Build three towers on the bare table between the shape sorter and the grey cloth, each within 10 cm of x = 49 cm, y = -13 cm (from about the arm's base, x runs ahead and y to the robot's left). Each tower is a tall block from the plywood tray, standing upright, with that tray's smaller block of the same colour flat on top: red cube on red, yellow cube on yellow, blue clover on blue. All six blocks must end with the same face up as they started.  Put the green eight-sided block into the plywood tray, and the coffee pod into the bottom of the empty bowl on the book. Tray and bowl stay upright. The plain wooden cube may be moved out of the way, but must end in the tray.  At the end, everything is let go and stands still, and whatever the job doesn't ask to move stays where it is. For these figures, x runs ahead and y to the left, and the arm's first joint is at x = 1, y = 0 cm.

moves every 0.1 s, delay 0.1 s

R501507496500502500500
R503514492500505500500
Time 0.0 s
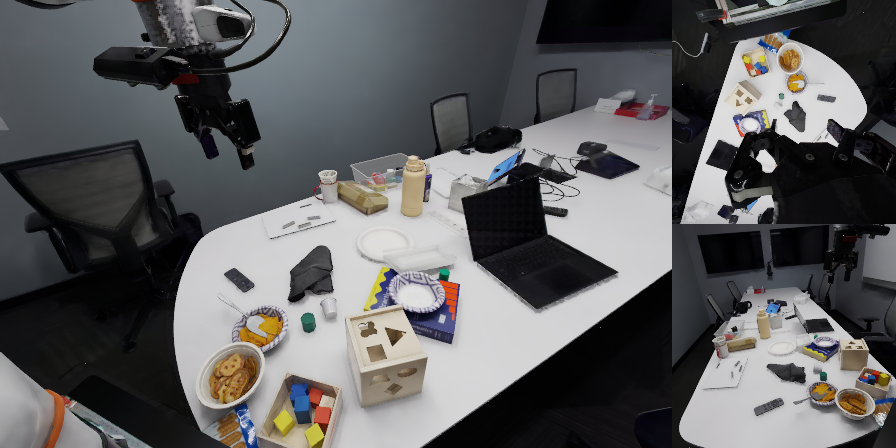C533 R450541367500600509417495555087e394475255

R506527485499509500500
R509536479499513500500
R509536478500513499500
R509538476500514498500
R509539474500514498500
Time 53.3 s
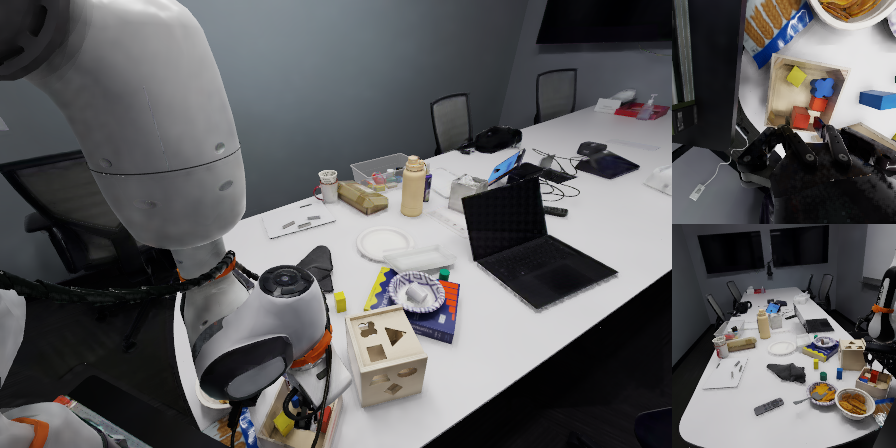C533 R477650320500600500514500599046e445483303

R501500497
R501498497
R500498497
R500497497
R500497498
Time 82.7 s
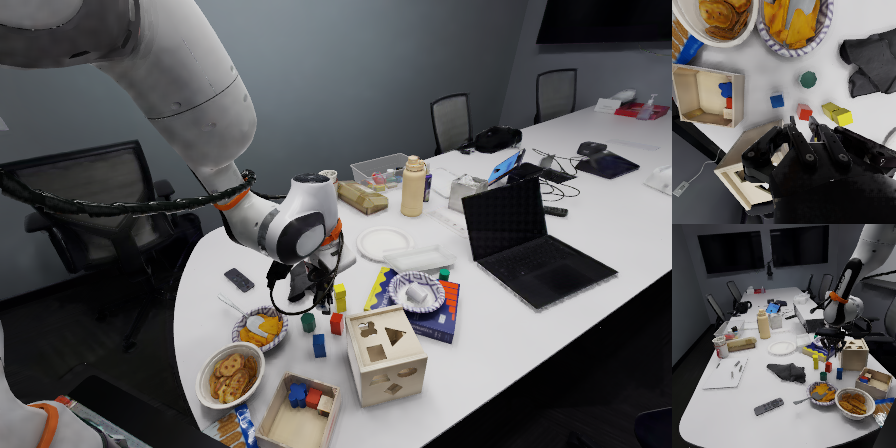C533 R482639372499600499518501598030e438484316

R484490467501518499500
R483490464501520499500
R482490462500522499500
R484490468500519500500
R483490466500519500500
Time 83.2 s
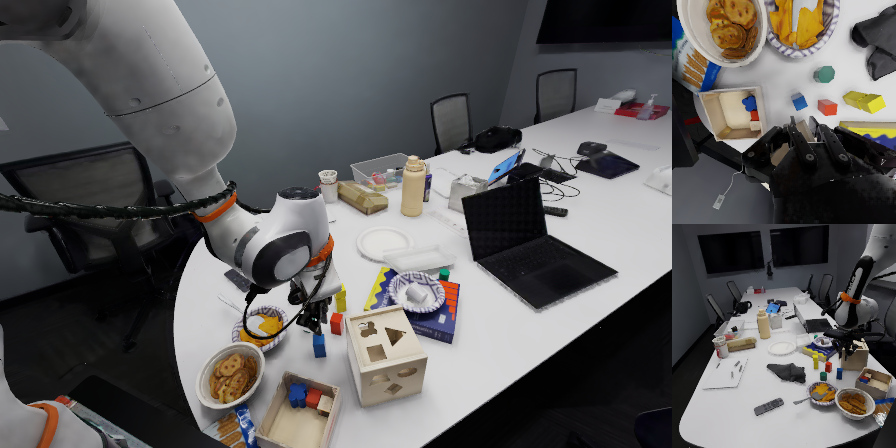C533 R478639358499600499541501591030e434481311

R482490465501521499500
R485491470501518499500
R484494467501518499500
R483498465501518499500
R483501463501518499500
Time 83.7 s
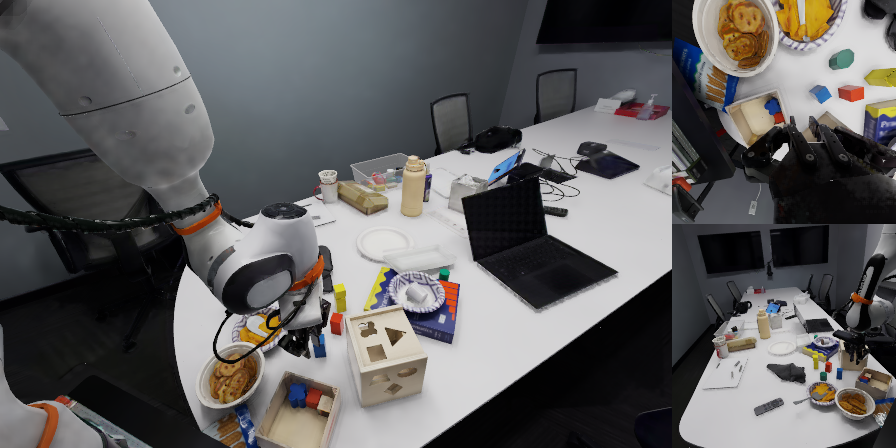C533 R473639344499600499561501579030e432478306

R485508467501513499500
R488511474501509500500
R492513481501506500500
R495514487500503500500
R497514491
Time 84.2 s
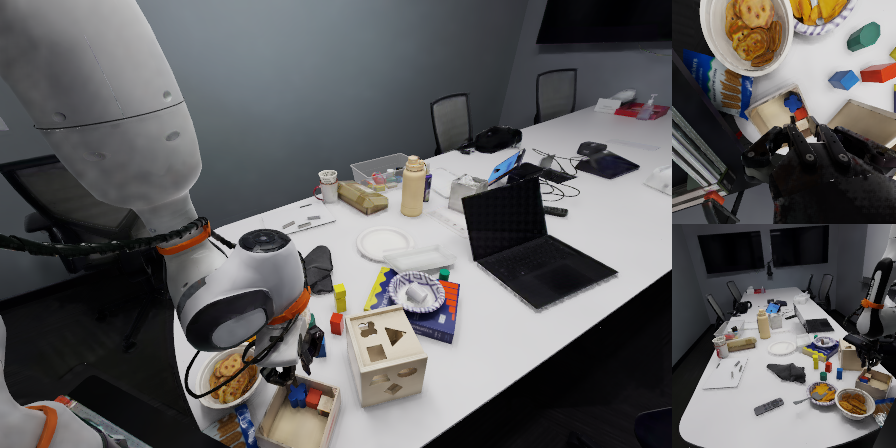C533 R469643332500600500572500569030e433478305

R498512495
R500511498
R501510501
R501510503
R502511504
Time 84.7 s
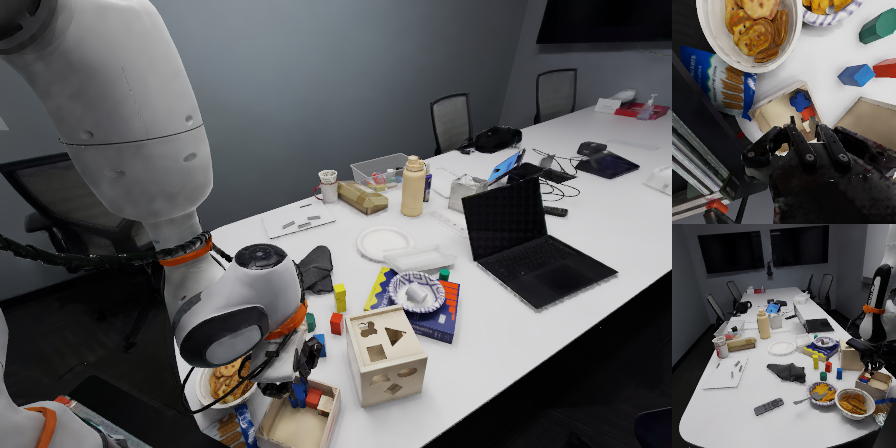C533 R467647329500600499573500568030e437480308

R503511505
R504509505
R505506506
R505504506
R506502507
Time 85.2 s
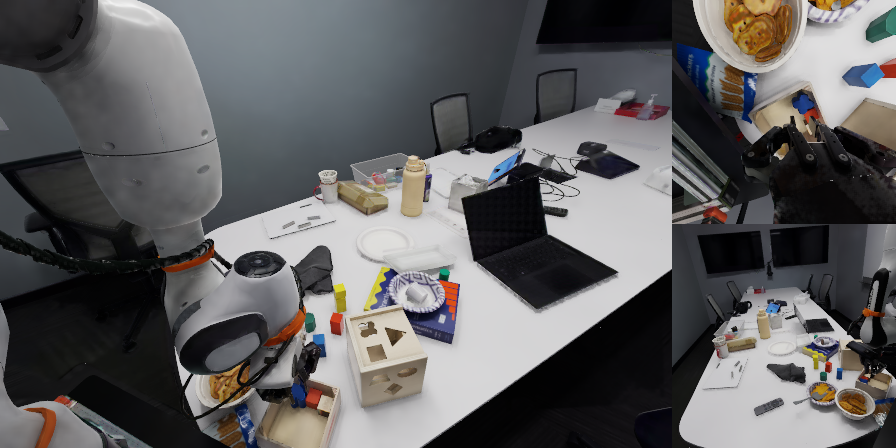C533 R467650328500600499573501568030e439482310

R506502507
R506502507
R504502505
R502502503
hold
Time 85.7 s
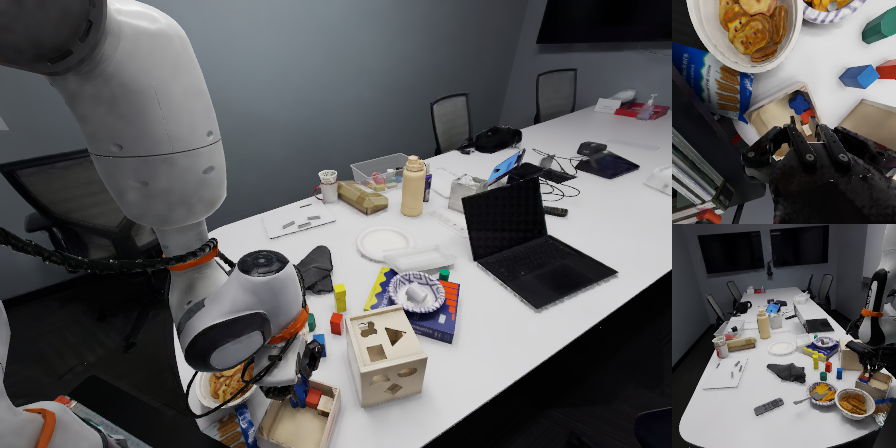C533 R468650330501600500572500569030e440483310

hold
hold
hold
hold
hold
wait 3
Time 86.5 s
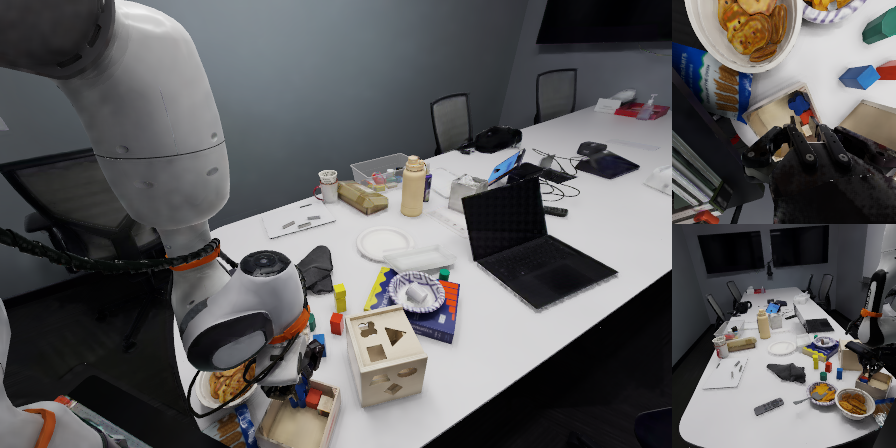C533 R468651330500600500572500569030e441483311

hold
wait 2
R502504500501502500500
R503510501501504500500
R503515500501503500500
R502519501
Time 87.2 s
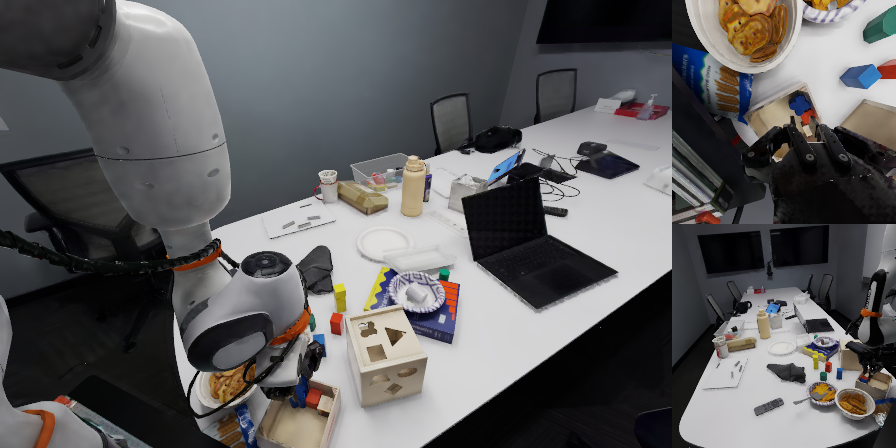C533 R468651330499600500573501568030e442484311

R501518502
R502515503
R502511503
R503507503
R503505502
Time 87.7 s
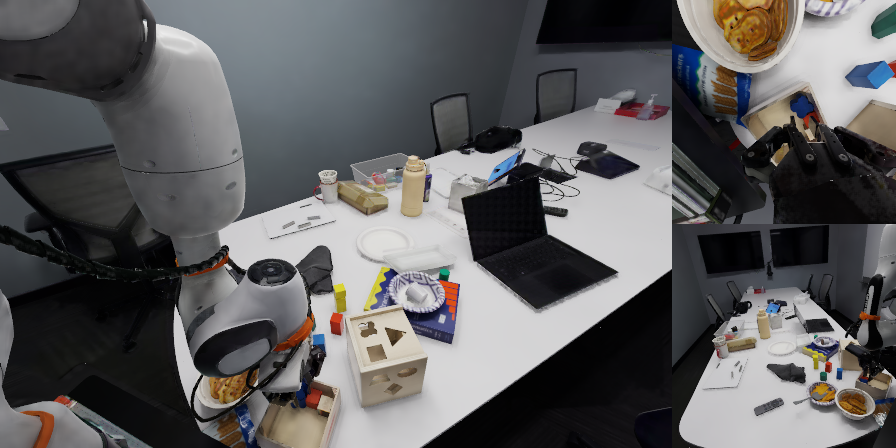C533 R468655329498600499573502568030e445487313

R502504502
R502504502
R501507502
R500509501
R500509501
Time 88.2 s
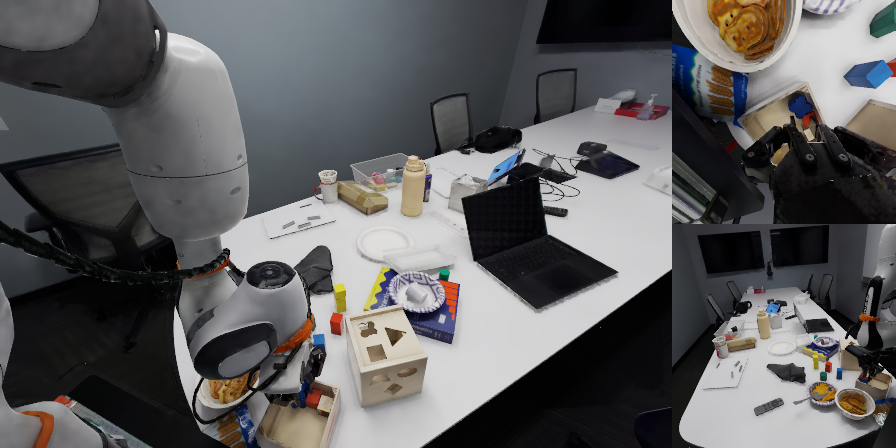C533 R468656330499600500573500568030e447488313

R501510501
R501510501
R500509501
R500506501
R500503502
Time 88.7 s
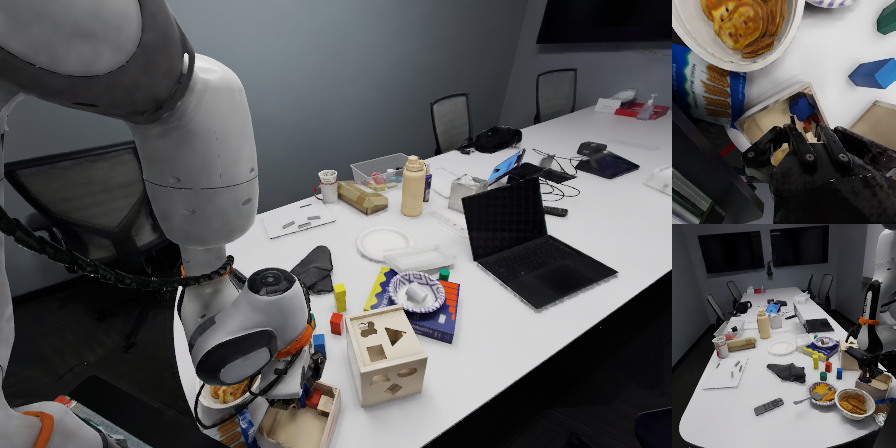C533 R468659329500600500574500568030e450491315

R501501502
hold
R501500501500501500470
R500500501500501500470
R500500501500501500473
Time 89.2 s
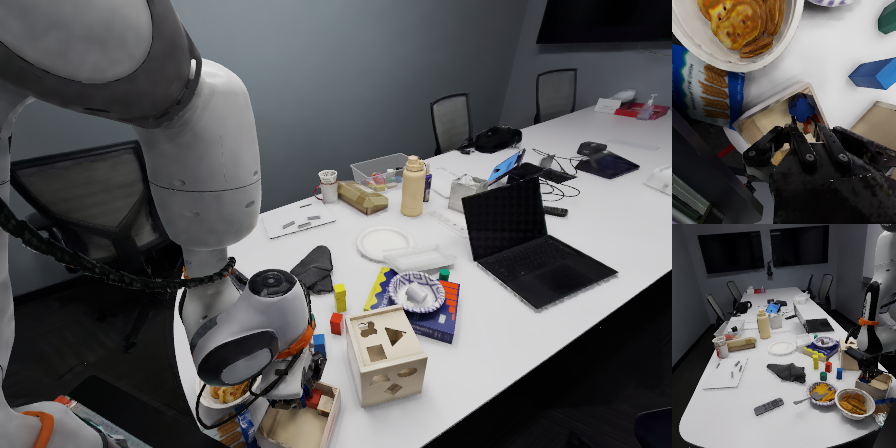C533 R469660330500600500574500568022e450492316

R499500500500501500482
R499500500500500500483
R499500500500500500483
R494494497
R488489494
R486471493
R485454492
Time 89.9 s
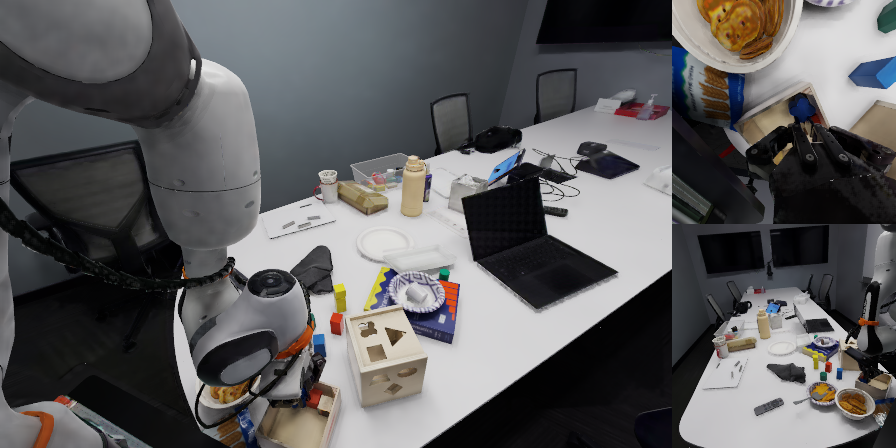C533 R468660329499600500574500567017e449491315

R487445493
R488441493
R489448495
R490457496
R492467500
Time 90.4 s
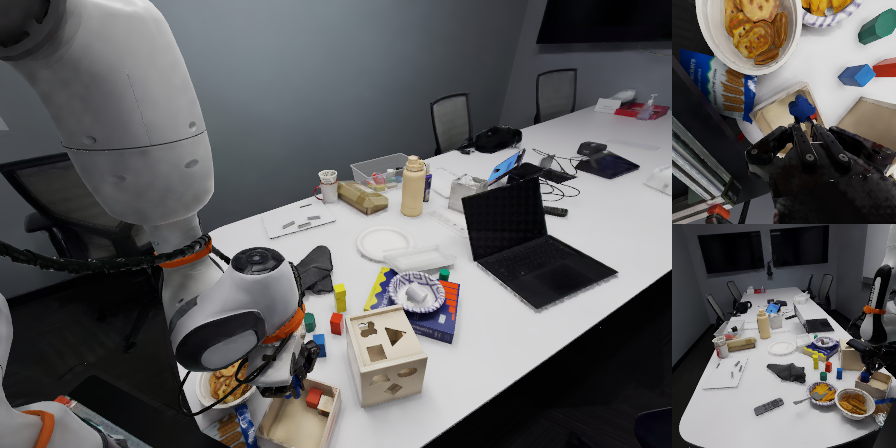C533 R467646329500600501574499567017e437480307

R494475504
R497482508499499501490
R499486511499497501490
R503488516499489501490
R507489520499483501490
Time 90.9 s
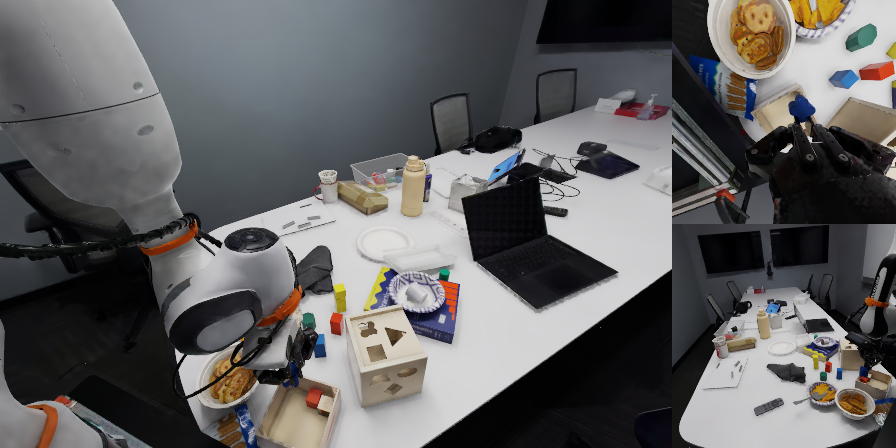C533 R467640332501600501573499568017e429476302

R511489523499476501490
R512489525499472502490
R513489526498470502490
R514490526498470502490
R516491525498470501490
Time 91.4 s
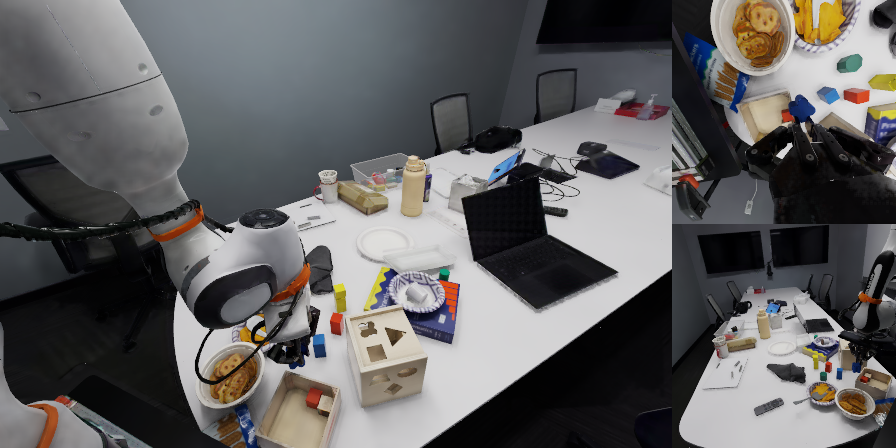C533 R470637341501600502553498585017e428475303

R516493523498469501490
R516495523498469501490
R516496523497469502490
R518499526497469502490
R520502529497469501490
